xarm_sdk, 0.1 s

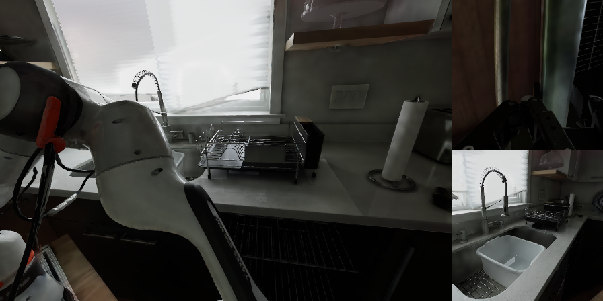R 229 -533 -188, 49 3 -87, 81 35 47, 38. Camera 103 -605 417, 72 57 -40, 60 -80 -5
arm.set_servo_cartesian([229.1, -533.3, -188.4, 151.6, 8.2, 108.8])
arm.set_gripper_position(363)

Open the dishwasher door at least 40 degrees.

arm.set_servo_cartesian([234.6, -541.7, -213.8, 146.7, 10.7, 109.1])
arm.set_gripper_position(362)
